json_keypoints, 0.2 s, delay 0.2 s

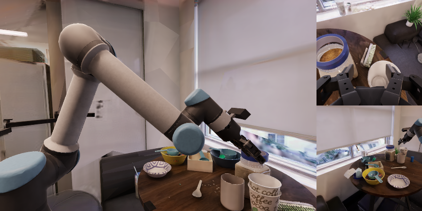R 687 -230 204, 63 -33 -71, -44 -90 3, 61. Camera 163 -551 414, 44 89 -6, 90 -44 -1
{"arm": {"points": [611.8, -190.0, 288.9, 704.6, -193.5, 202.9, 669.6, -265.9, 205.7]}}

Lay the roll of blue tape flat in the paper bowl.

{"arm": {"points": [726.7, -185.4, 374.4, 765.8, -170.7, 259.0, 752.2, -220.5, 259.6]}}
